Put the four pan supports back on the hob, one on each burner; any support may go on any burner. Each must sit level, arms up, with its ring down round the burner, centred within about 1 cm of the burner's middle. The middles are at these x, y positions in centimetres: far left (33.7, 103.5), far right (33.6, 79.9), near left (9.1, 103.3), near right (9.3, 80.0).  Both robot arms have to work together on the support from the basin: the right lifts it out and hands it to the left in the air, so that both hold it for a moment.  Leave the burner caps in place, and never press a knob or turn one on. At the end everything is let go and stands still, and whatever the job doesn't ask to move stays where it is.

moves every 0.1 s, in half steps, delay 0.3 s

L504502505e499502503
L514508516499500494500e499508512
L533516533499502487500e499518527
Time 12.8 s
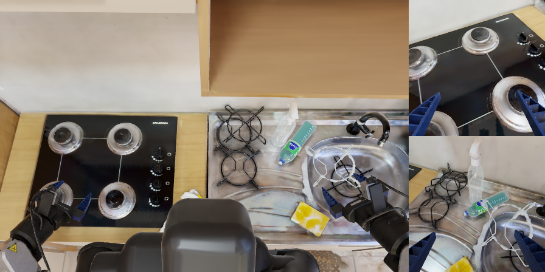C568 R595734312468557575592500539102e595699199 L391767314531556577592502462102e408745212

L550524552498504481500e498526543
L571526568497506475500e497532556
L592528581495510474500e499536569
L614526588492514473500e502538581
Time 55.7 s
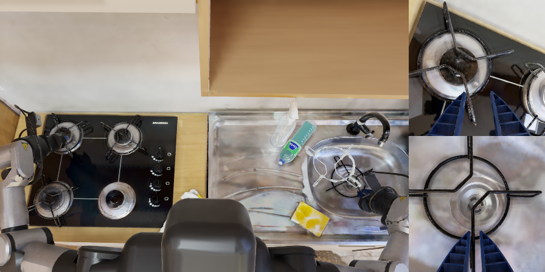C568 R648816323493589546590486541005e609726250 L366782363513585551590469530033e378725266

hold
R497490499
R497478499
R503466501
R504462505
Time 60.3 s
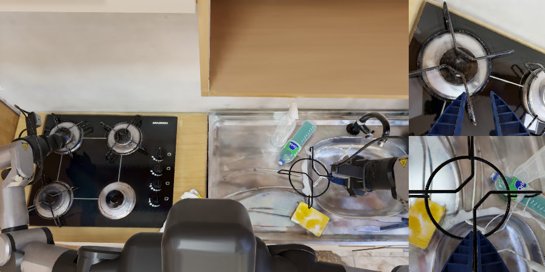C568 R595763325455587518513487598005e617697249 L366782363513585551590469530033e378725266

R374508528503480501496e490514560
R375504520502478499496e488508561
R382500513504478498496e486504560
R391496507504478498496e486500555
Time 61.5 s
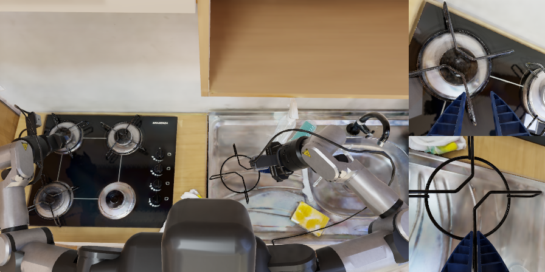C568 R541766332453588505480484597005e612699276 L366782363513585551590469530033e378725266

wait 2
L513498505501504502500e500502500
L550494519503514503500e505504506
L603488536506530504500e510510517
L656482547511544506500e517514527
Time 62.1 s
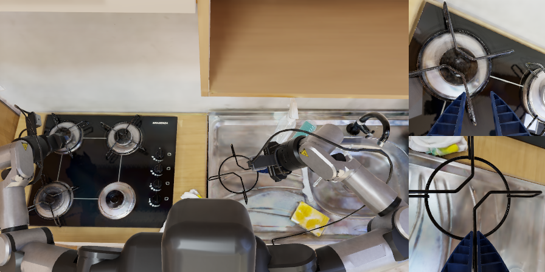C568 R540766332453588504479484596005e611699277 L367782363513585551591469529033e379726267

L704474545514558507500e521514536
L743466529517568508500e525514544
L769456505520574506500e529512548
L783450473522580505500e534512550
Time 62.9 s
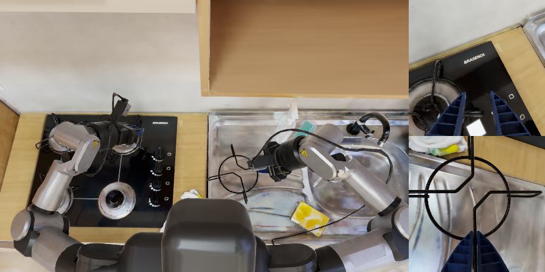C568 R540766332453588505479484596005e611699277 L452769367547577543581481445033e388729281

L660462351521566502500e533498538
L616470365518554501500e528496531
L577478394513542500500e519496522
L542488434508524498500e512498512
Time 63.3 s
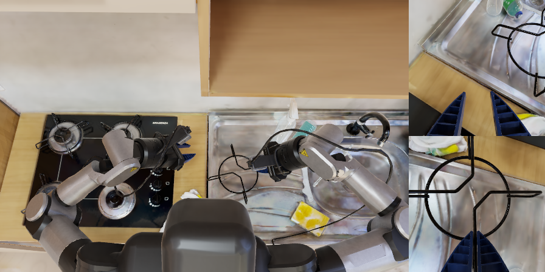C568 R540766332453588505479484596005e611699277 L493759338565572525541494409033e394730289

L518494472504510498500e504500505
L504500494
hold
hold
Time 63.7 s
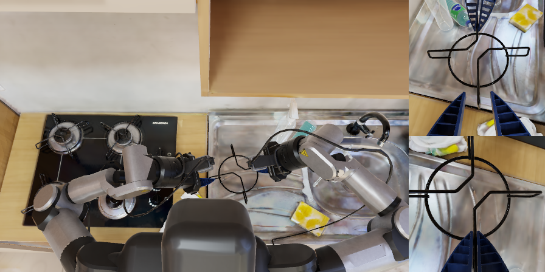C568 R540766332453588505479484596005e611699277 L504756324570570516523500403033e397729293

hold
L507508501498500501491
L515516504498500501491
L518516505500500500494
L515514504
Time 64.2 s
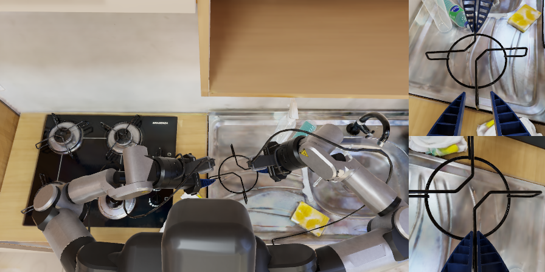C568 R540766332453588505479484596005e611699277 L504757324569570516522500403030e398730293

L515514504
L512512503e506496508
L510510502e503494507
L509510505
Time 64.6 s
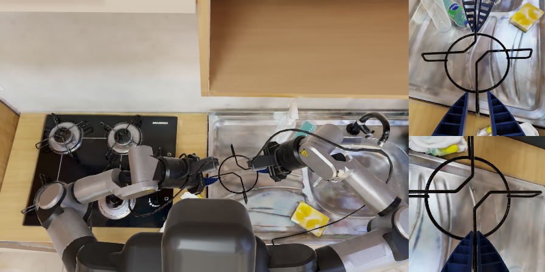C568 R540766332453588505479484596005e611699277 L507760325569570516523500403025e400731294

L509508505
L510506502
L508506503
L509506500
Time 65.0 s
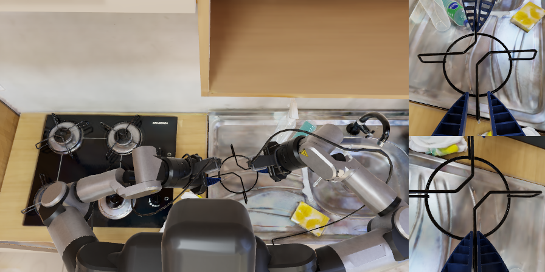C568 R540766332453588505479484596005e611699277 L509763325569570516522500403025e401731295

L507506501
L507504501
L505504502
L507504501
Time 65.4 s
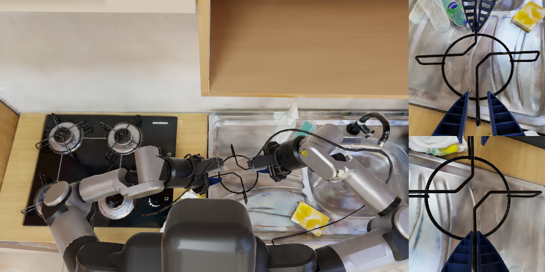C568 R540766332453588505479484596005e611699277 L510764326569570516522500403025e402732295

L508506503
L508506503501500502500
L505504502
L504502500
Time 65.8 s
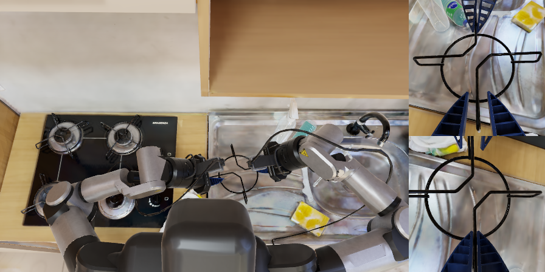C568 R540766332453588505479484596005e611699277 L511765326569570516522500403025e403733295

L504502500
L505504502
L507504501
L505502502
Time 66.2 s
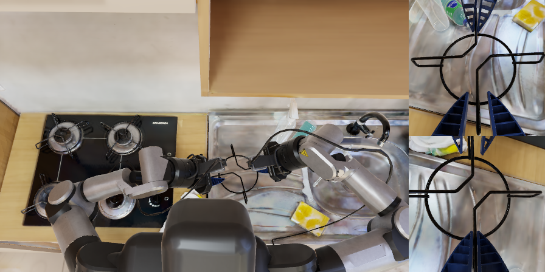C568 R540766332453588505479484596005e611699277 L512766326569571516523500403025e404733296

L504500500499500498475
L503500501500500500475
L502500499500500500488
hold
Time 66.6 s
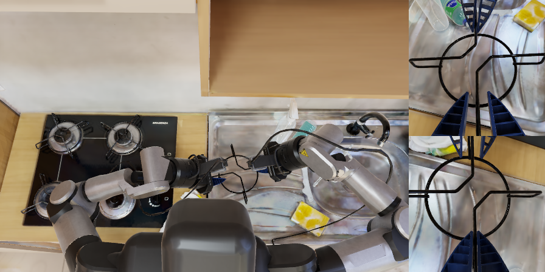C568 R540766332453588505479484596005e611699277 L513767327569571516523500403013e405734296

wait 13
R499498498501500502536
R499498498500502500536
R504502500499500498526
R504502500500500500507
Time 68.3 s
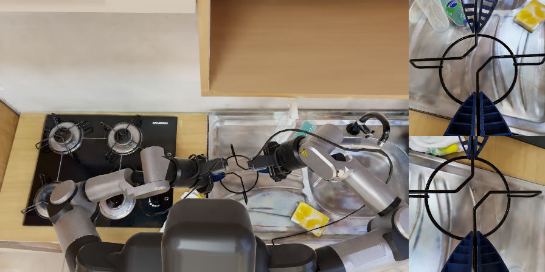C568 R540766332452588505479484596013e611699277 L513767326569571516523500403005e405734296

hold
hold
hold
R504488500
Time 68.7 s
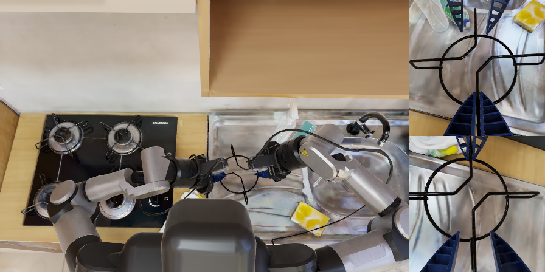C568 R540766332453588505480484597039e612699276 L513767326569571516523500403005e405734296

R511478499
R515474500
R515474500
R515474500
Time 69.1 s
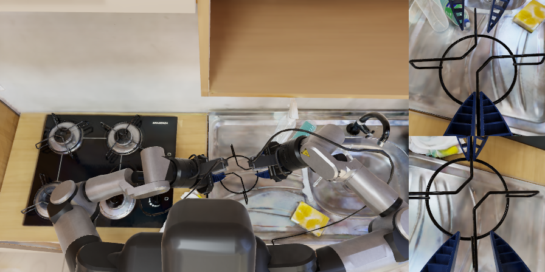C568 R541764332452588505480484597039e612698276 L513767326569571516523500403005e405734296

R516474501
R518476501e503466492
R518474501e503464492
R514484502
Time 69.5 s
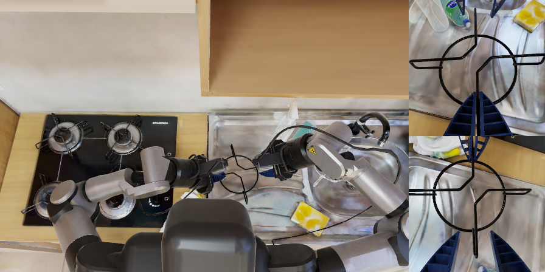C568 R544759332452588505479484597039e613694274 L513767326569571516523500403005e405734296

R506494504
hold
hold
hold
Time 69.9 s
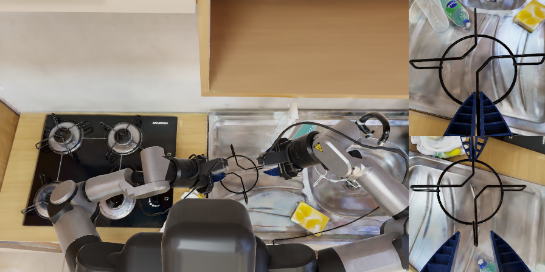C568 R546755332453588505480484597039e613690273 L513767326569571516523500403005e405734296

hold
L492500502499498498496e493502494
L468502506497496497496e477506478
L436506510494496496496e455508455
L406508515491494495496e438508434
L382508513493490494496e427502415
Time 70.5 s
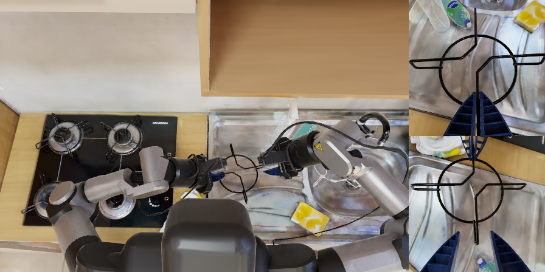C568 R546755332453588505480484597039e613690273 L511767327570570516523499403005e402734292

L366506507497490497496e421490402
L359504495499494498496e423476397
L361496485503496501496e430462396
L371492478504496505496e440450404
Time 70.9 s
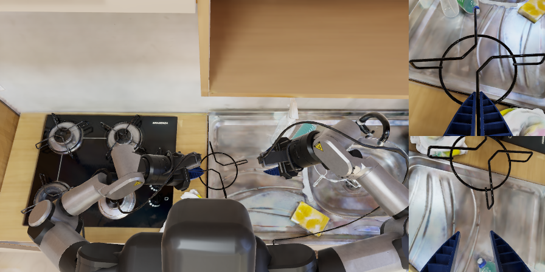C568 R546755332453588505480484597039e613690273 L488767329571568516527495404005e389733278

L393486473505500506496e453446418
L417486472505504506496e465448435
L441486477504504505496e476456454
L465492486e487472471
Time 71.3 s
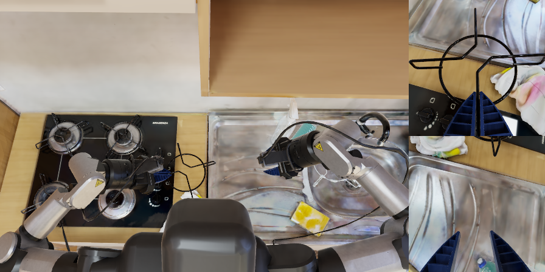C568 R546755332453588505480484597039e613690273 L463765325570569519527499404005e377726260

L488498492e495488489
L498500496
hold
hold
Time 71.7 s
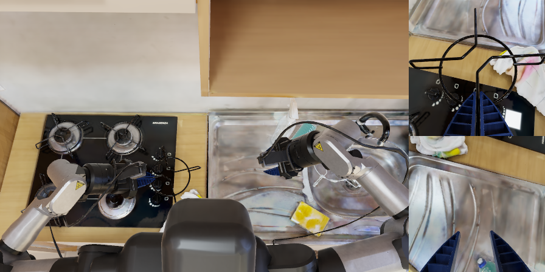C568 R546755332453588505480484597039e613690273 L455763322569570520526502403005e373719253

hold
L492506497e501502493
L466518498499496498496e502508475
L432534496497490497496e505512449
L399550487494484496496e508512428
L373558473494480496496e513508410
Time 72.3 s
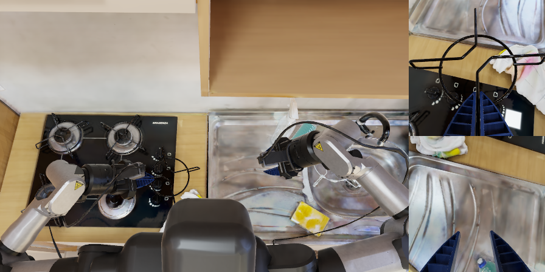C568 R546755332453588505480484597039e613690273 L452764322569570520526502403005e374719249

L355562453495476498496e517500399
L352556437496474500496e522488400
L363546427497476503496e522480410
L387532433498480505496e521480431
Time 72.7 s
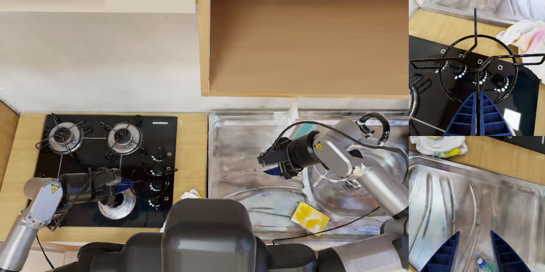C568 R546755332453588505480484597039e613690273 L428775317568569527537500407005e376720234

L430516453497488503496e514486458
L472506478498494501496e505494482
L495500494
hold
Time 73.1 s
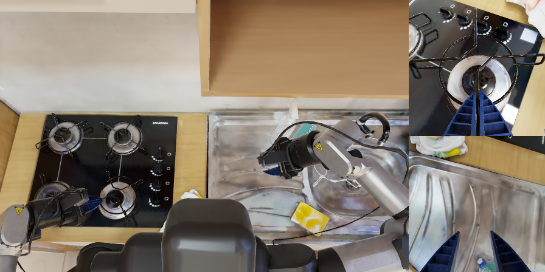C568 R546755332453588505480484597039e613690273 L405782305562571535548501412005e379718221

hold
hold
hold
L502512499
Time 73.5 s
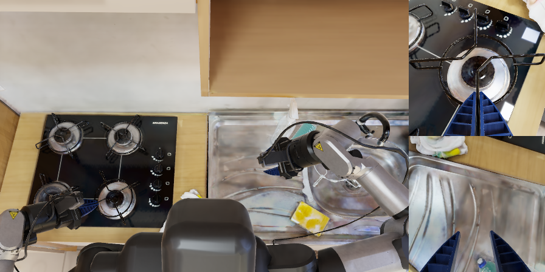C568 R546755332453588505480484597039e613690273 L405782304561571535549500413005e380717219

L502524499
L501532502
L499530503
L499530503
L500524500
L500516500
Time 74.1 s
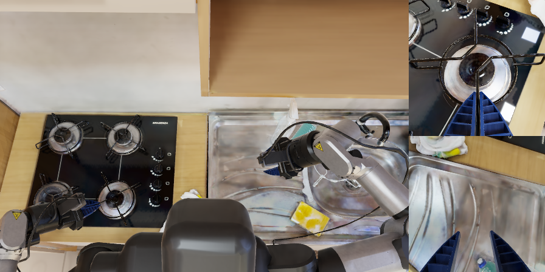C568 R546755332453588505480484597039e613690273 L405787304561571535549500413005e380719219

L499512503e496498506
L499508503e496496506
L500506500
L500504500499500498530
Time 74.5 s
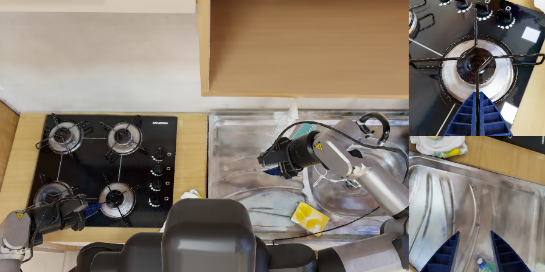C568 R546755332453588505480484597039e613690273 L405791304561571535549501413005e381721220

L500502500500500500530
L500502500500500500522
L499502498500500500505
hold
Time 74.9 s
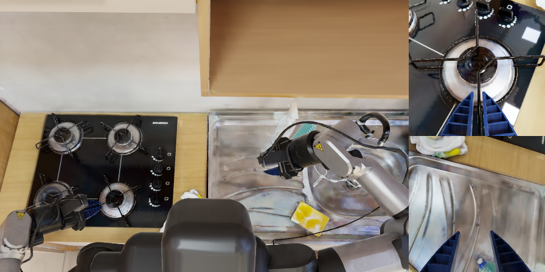C568 R546755332453588505480484597039e613690273 L405791305562570535549500413029e380721221

hold
hold
L500490500
L500478500
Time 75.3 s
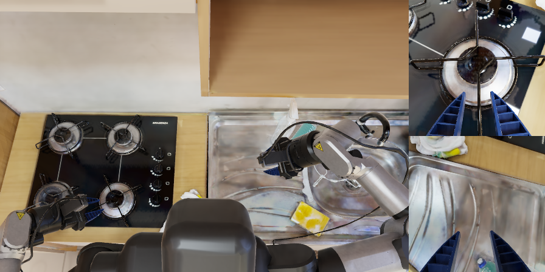C568 R546755332453588505480484597039e613690273 L405791304562570535549500413033e380720221

L500470500
L500468500
L500468500
L499470498
L499470498
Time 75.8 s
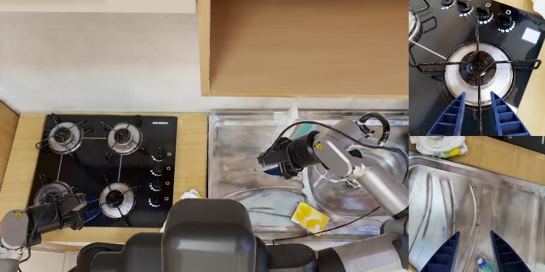C568 R546755332453588505480484597039e613690273 L405786305562570535549500413033e380718220

L500470500
L500482500
L500494500e494484501
L501498497e495486503
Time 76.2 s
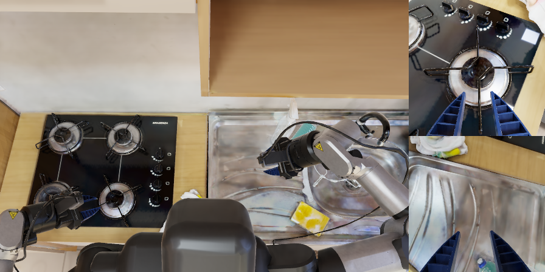C568 R546755332453588505480484597039e613690273 L405780305562570535549500413033e379715219

hold
hold
hold
hold
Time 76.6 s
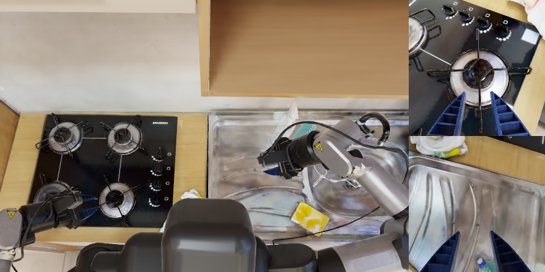C568 R546755332453588505480484597039e613690273 L405779304562570535549500413033e379713219

hold
hold
hold
hold
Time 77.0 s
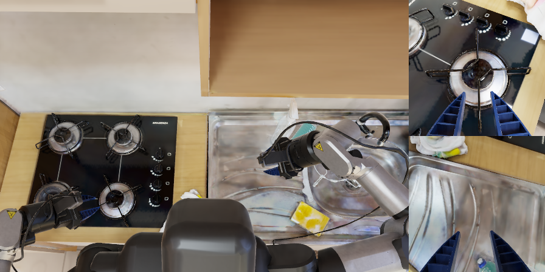C568 R546755332453588505480484597039e613690273 L405779304562570535549500413033e379713219

hold
hold
hold
hold
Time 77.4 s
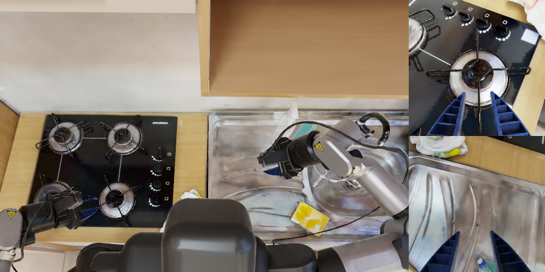C568 R546755332453588505480484597039e613690273 L405779304562570535549500413033e379713219

hold
hold
hold
hold
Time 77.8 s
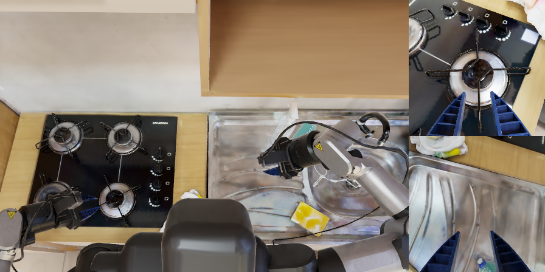C568 R546755332453588505480484597039e613690273 L405779304562570535549500413033e379713219

done
